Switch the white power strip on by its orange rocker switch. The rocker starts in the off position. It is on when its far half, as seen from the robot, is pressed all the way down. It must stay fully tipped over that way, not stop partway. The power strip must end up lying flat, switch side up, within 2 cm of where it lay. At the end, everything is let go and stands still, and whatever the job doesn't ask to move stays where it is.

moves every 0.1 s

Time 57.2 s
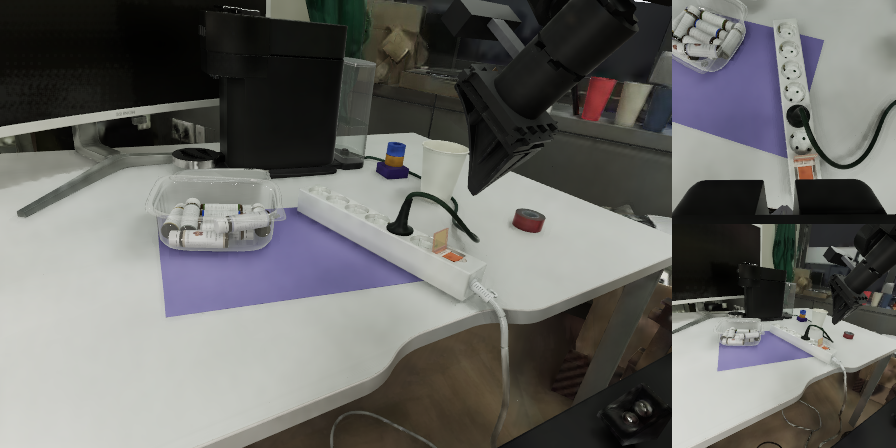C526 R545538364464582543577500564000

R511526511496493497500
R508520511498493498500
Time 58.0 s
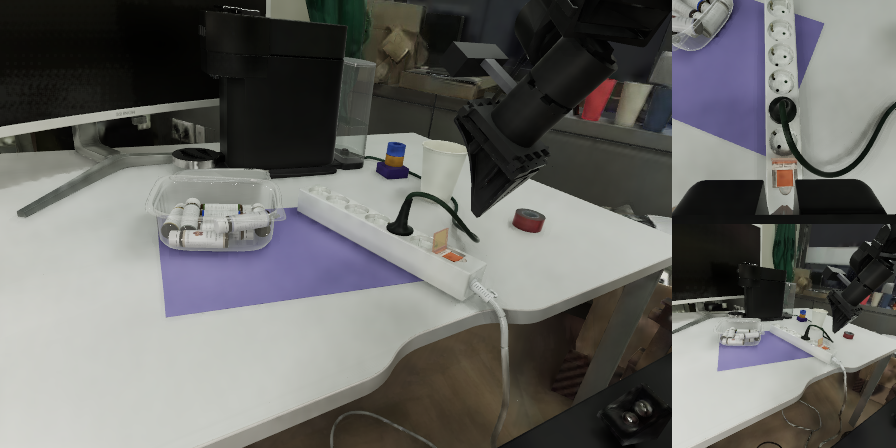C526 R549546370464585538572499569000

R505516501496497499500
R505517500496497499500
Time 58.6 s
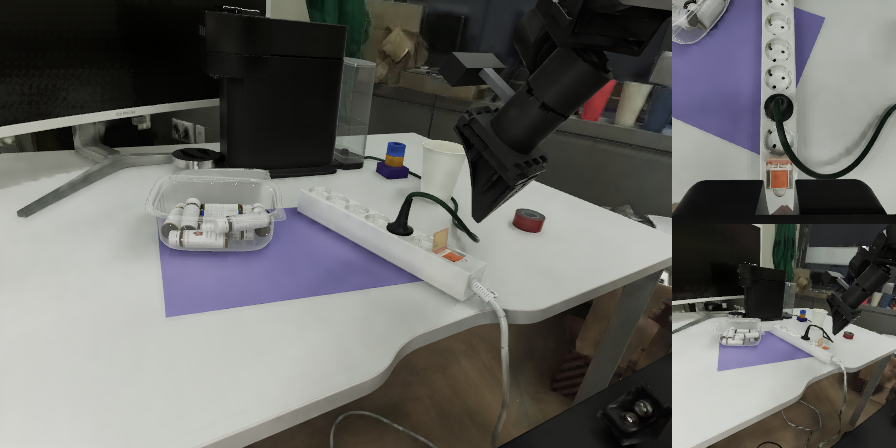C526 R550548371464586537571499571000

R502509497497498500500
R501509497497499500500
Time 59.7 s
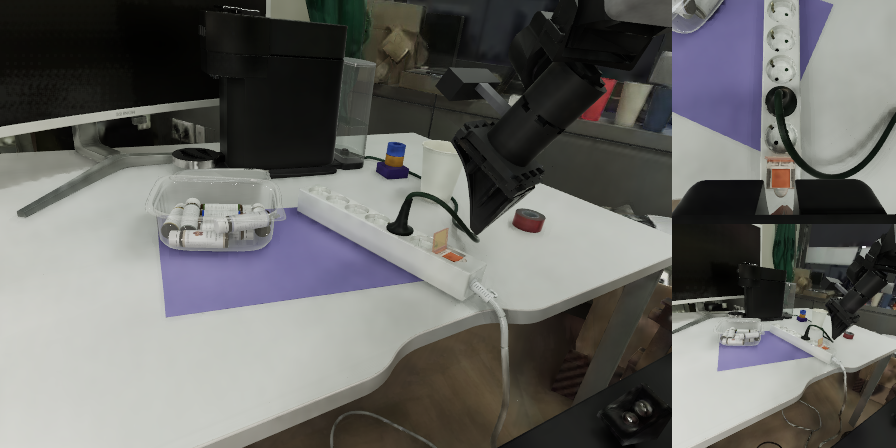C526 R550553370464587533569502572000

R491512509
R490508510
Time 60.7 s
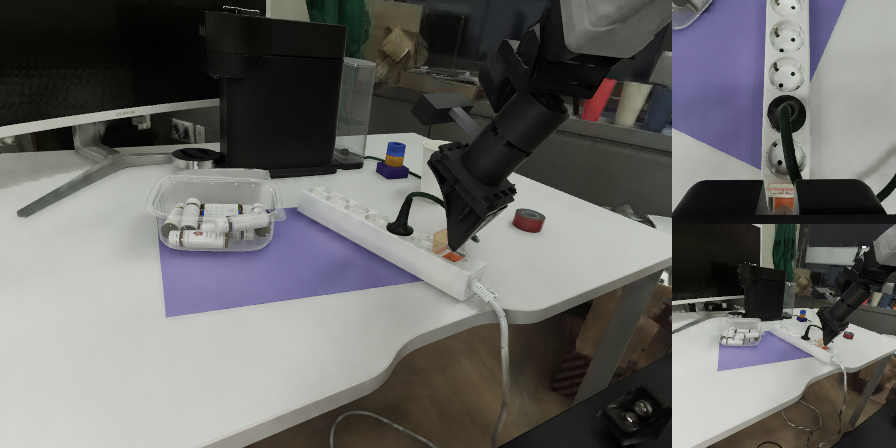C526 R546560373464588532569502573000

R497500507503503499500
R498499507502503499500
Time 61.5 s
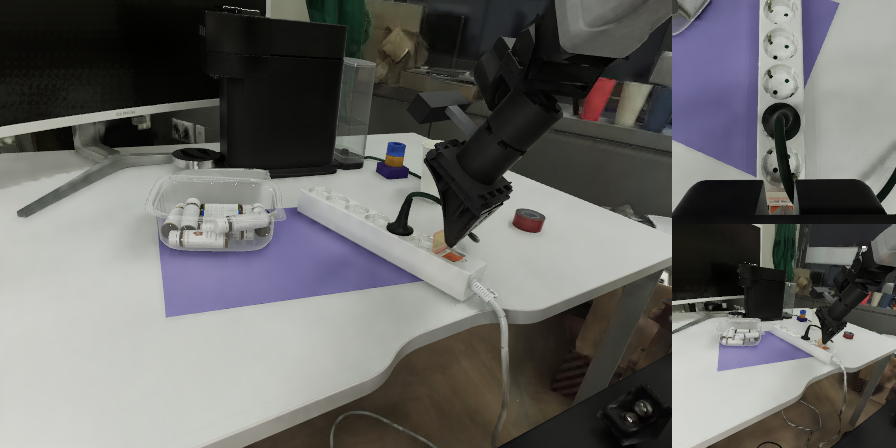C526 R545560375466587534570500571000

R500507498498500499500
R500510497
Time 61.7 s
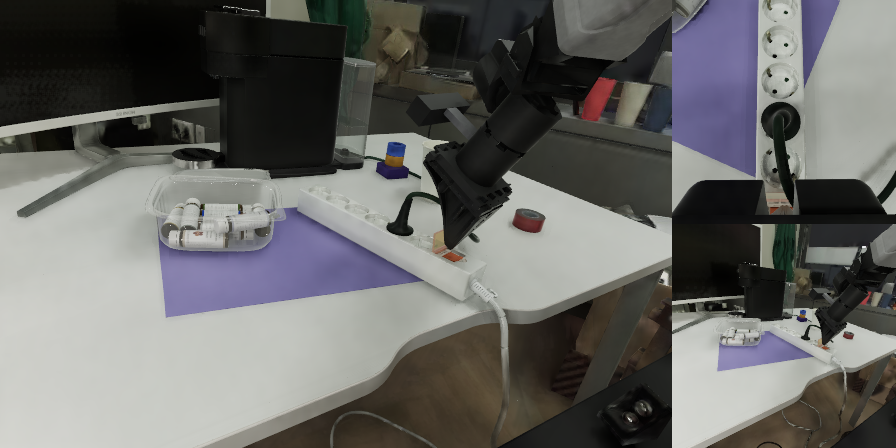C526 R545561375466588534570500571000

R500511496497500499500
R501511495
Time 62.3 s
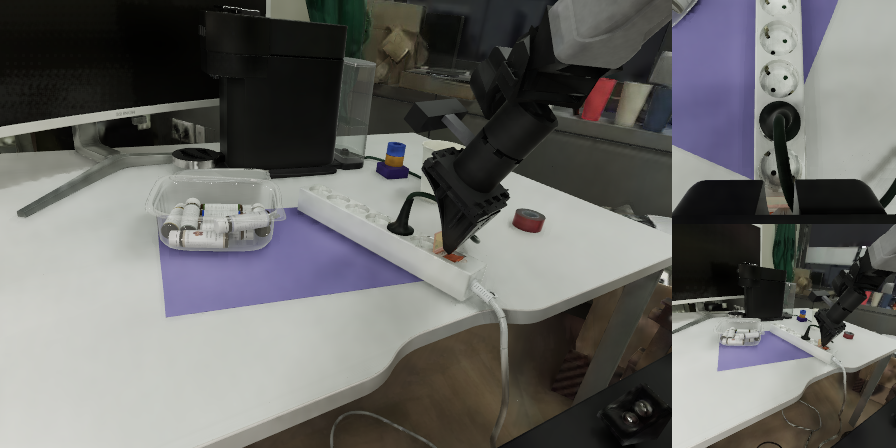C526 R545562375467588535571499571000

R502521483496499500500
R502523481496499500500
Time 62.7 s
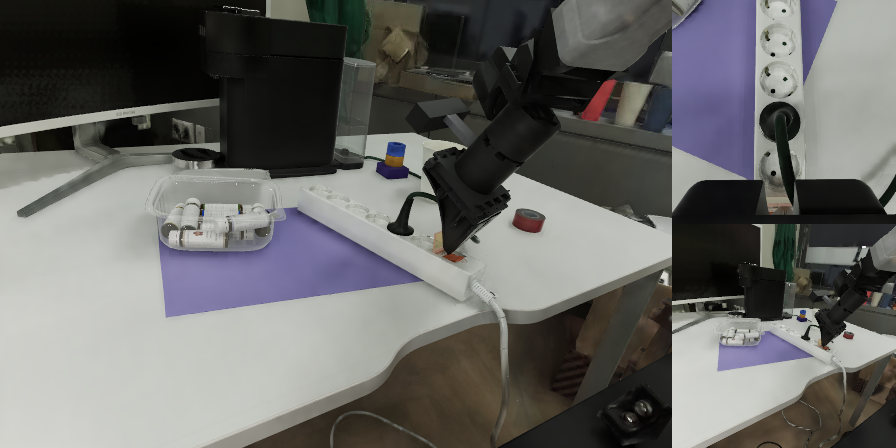C526 R545562375466586537571497570000

R502527479493499500500
R503527479493499499500
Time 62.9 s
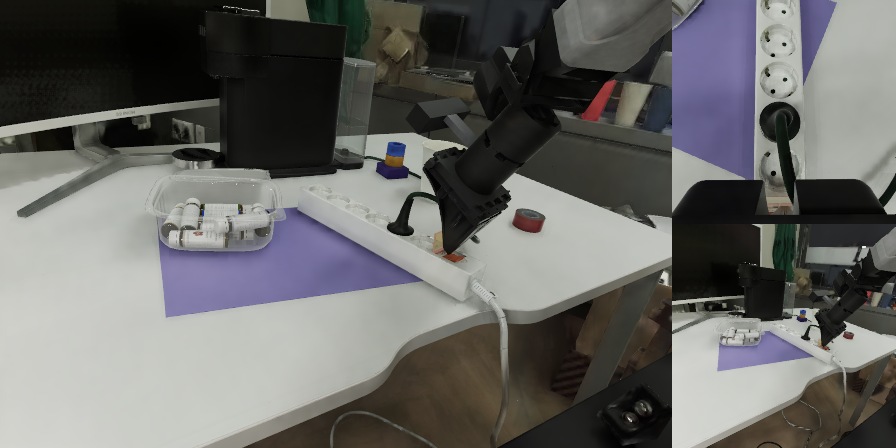C526 R545562375466586538571497570000

R503527479492499499500
R503527479492499499500
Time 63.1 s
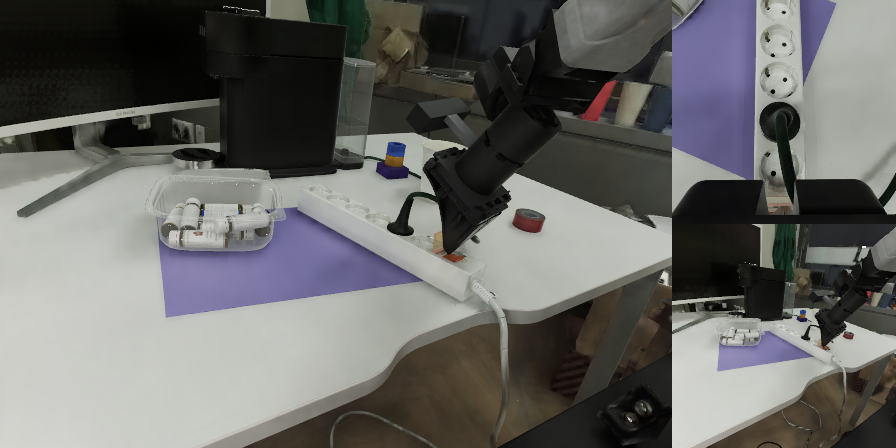C526 R545562375466586538571497570000

R503527479492499499500
R503527479492499499500
R503527479492499499500
R503527479492499499500
R502518485492499499500
R501509491492499499500
R502497492492499499500
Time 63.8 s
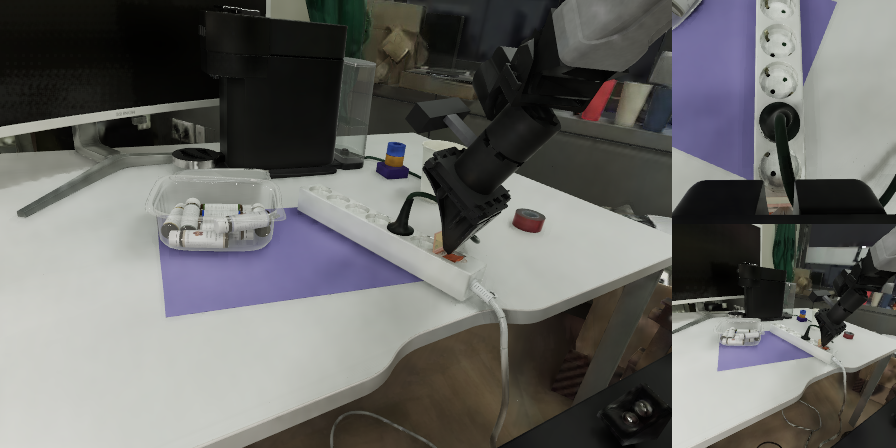C526 R545562375466586537571497570000

R503485492493499499500
R509473484494499500500
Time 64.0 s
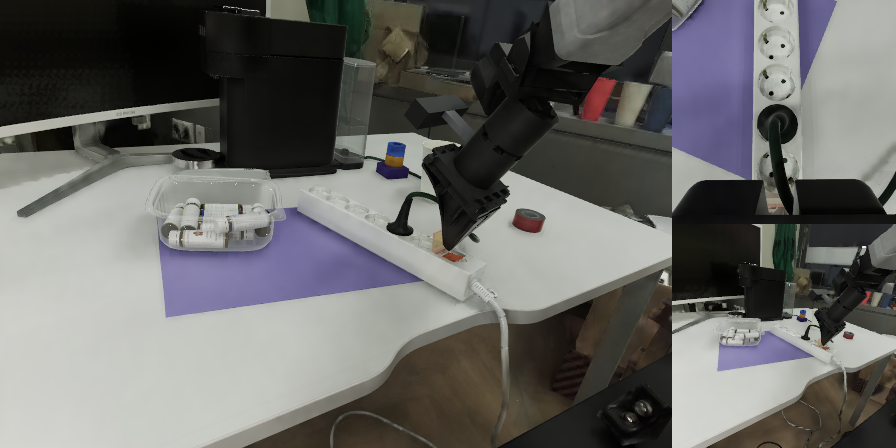C526 R545561376467588535571499570000

R514464479495499500500
R518457473496499500540
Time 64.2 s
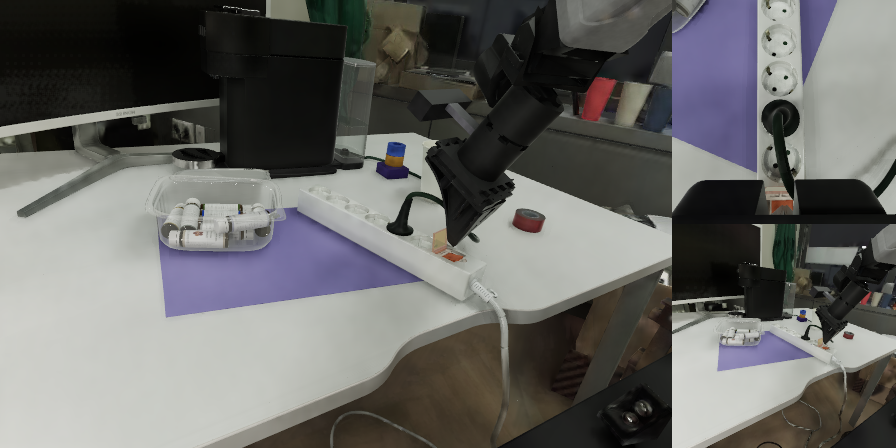C526 R546559374467589533571501570000

R521451473499498500540
R522450473500498501540
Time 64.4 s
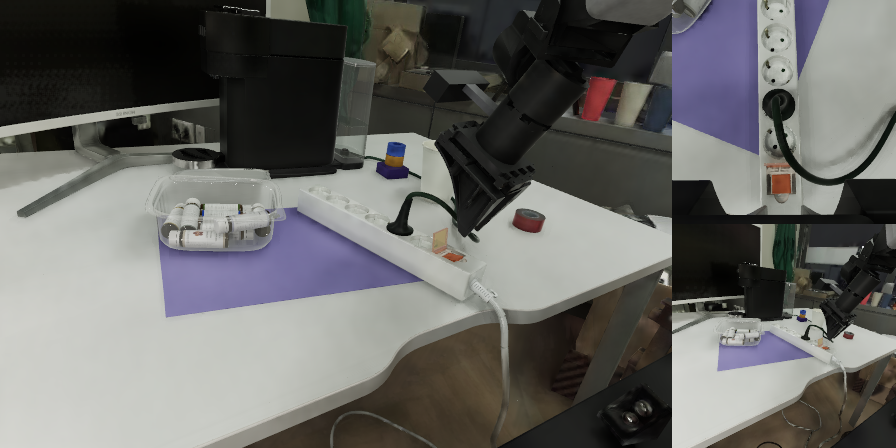C526 R549552371468589532572501569028

R521453471500497501540
R514468476498496501528
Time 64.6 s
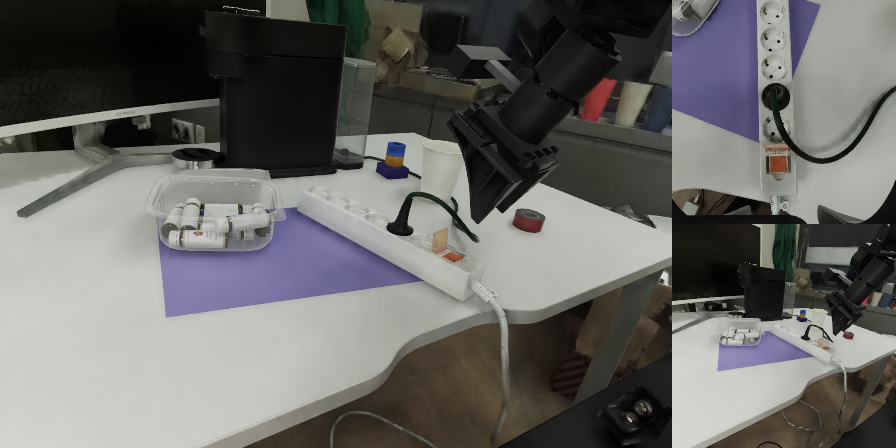C526 R553544368468589534573500569065

R507481482498496501517
R501491487498496502500
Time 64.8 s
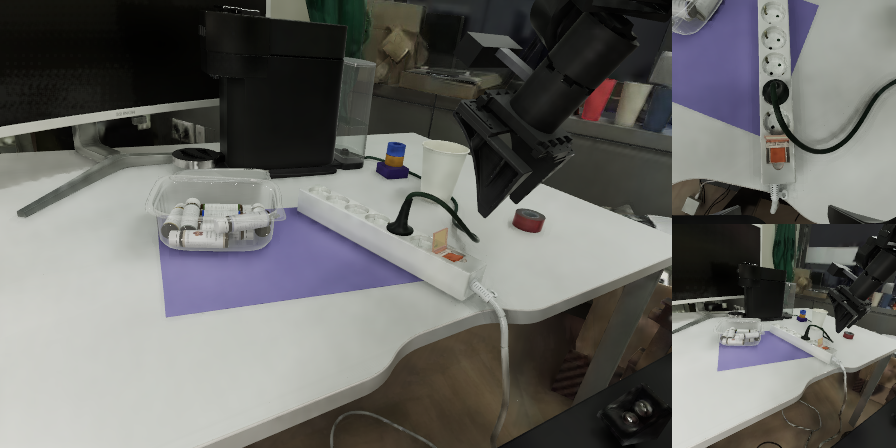C526 R554542367468589533572500569074

R499494488498496502500
R500494490499497502500
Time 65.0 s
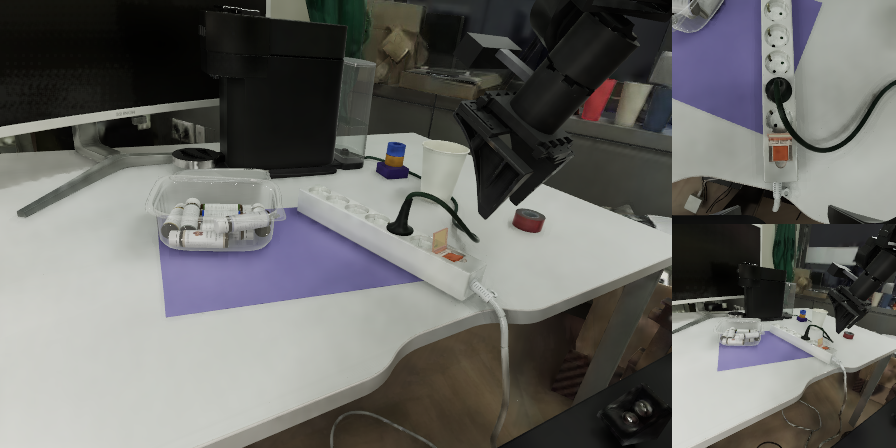C526 R554542366468589532572501570074

R500494491500497501500
R500493493
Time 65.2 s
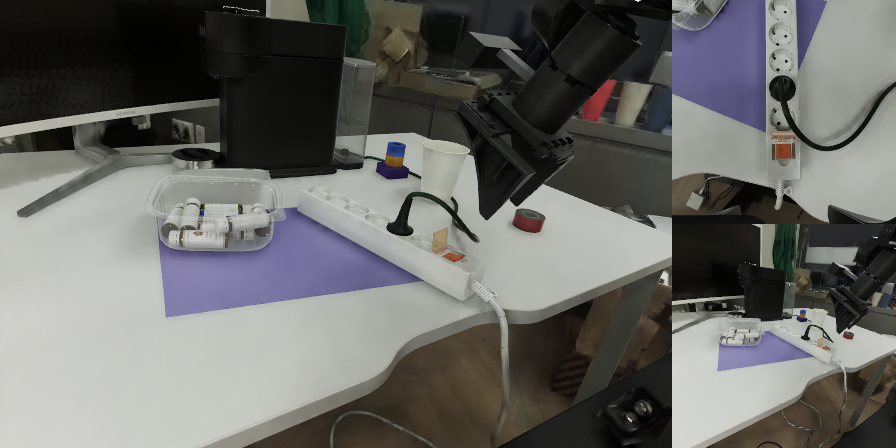C526 R554541365467589531571501571074

R501494495
R501498496
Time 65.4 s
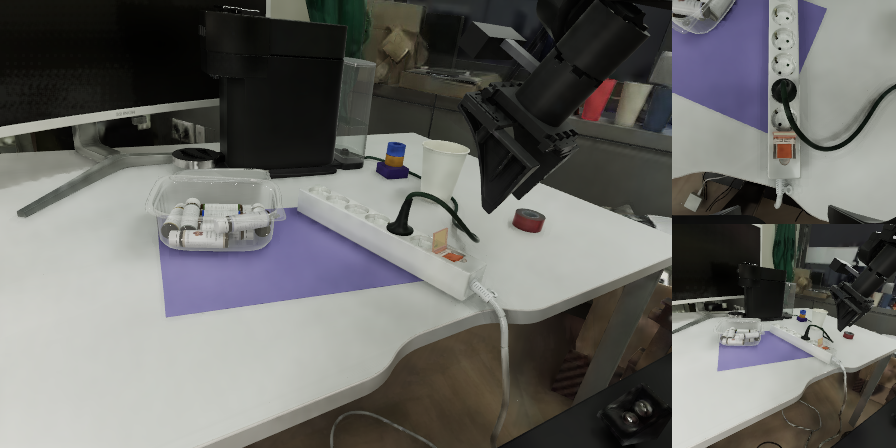C526 R554540365466588532570500571074

R501503496
R500505497
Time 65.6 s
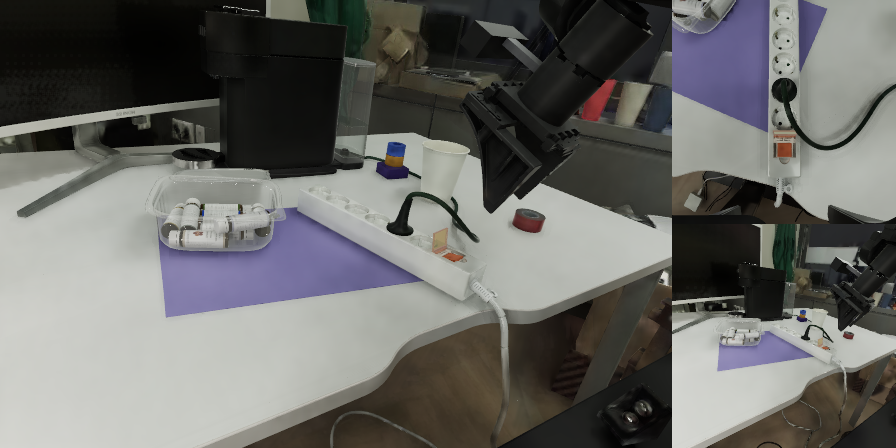C526 R554540365466588532570501571074

R500504498
R500502500
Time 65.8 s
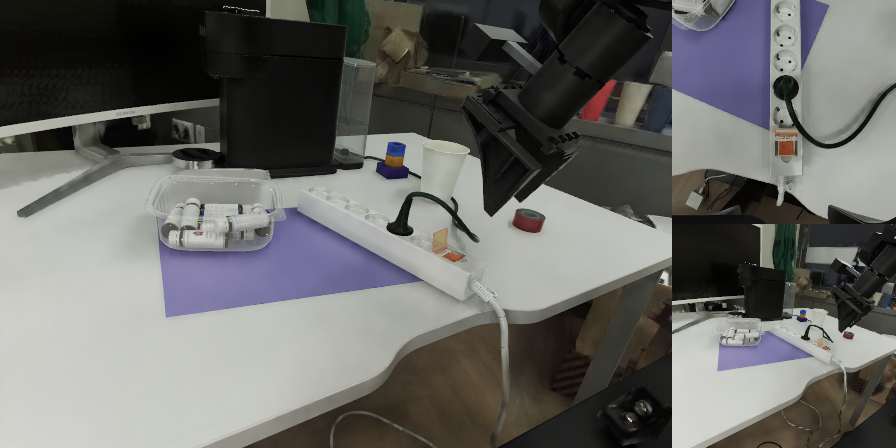C526 R554540364466589532570501571074

hold
hold
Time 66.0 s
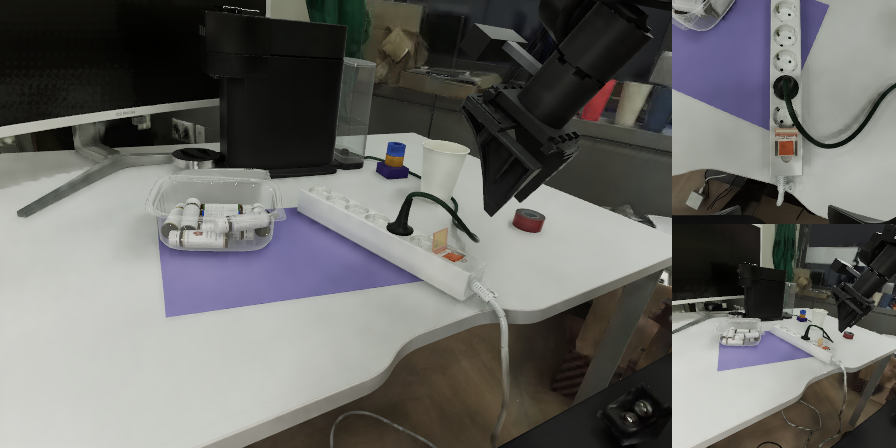C526 R554540364466589532570501571074

hold
hold
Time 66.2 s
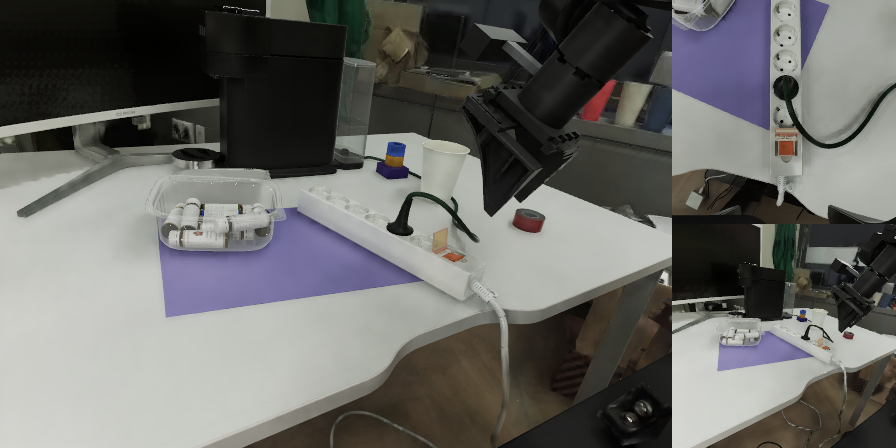C526 R554540364466589532570501571074

hold
hold
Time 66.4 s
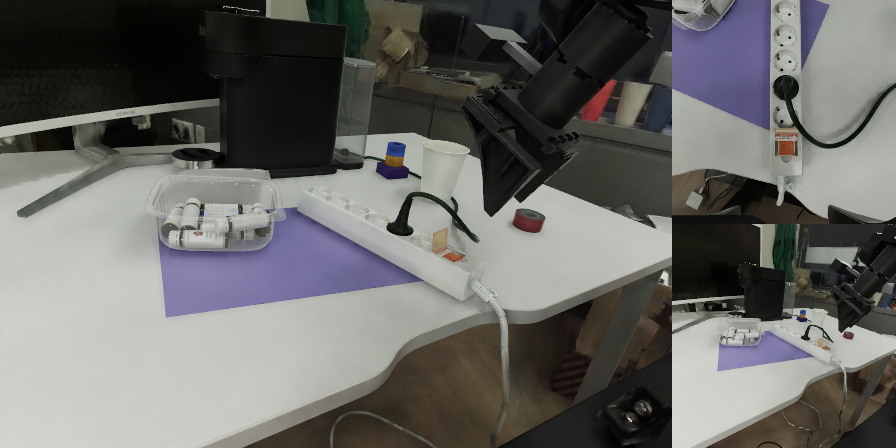C526 R554540364466589532570501571074

hold
hold
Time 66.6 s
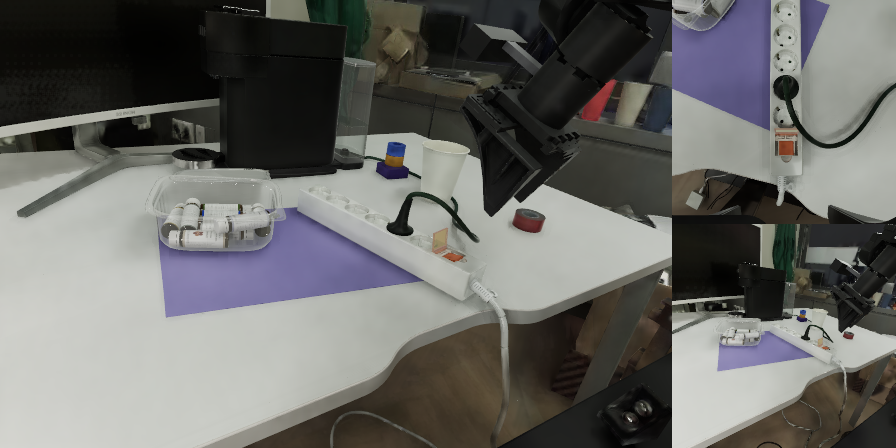C526 R554540364466589532570501571074

hold
hold
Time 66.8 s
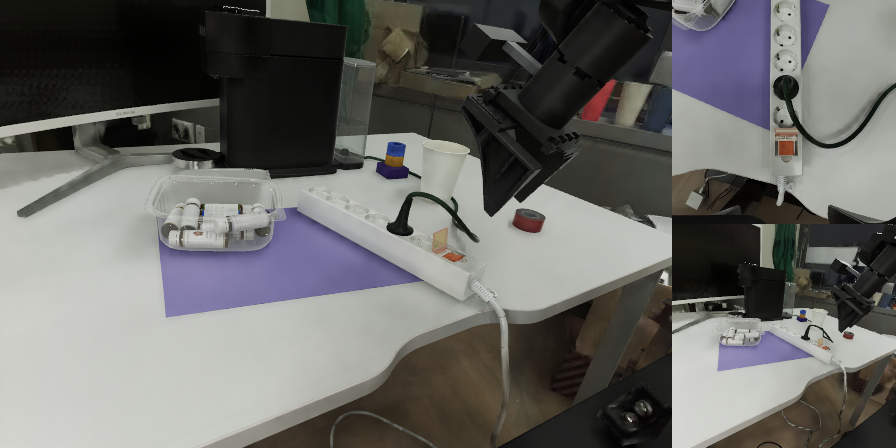C526 R554540364466589532570501571074

done
